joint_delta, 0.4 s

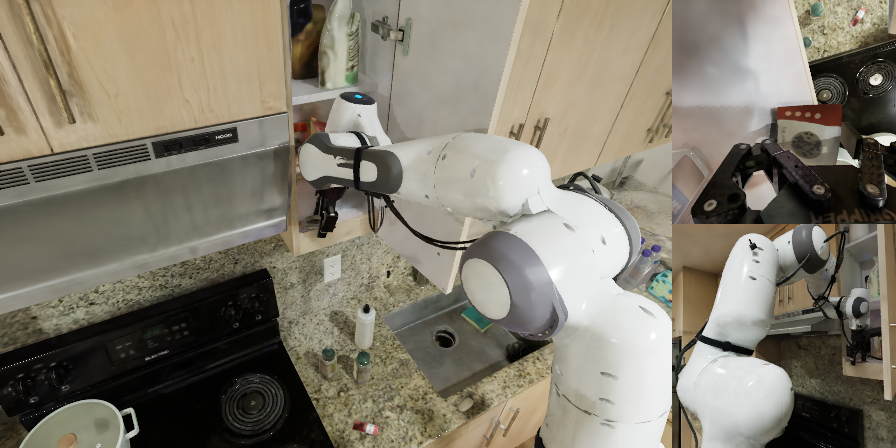R joints 12 15 -3 -96 11 123 -74, 680 141 655, 18 18 -97, -97 19 -15, 69. Camera -85 388 1282, 74 -28 -61, -34 -94 1

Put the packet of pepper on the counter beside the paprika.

R509497494496474504527449
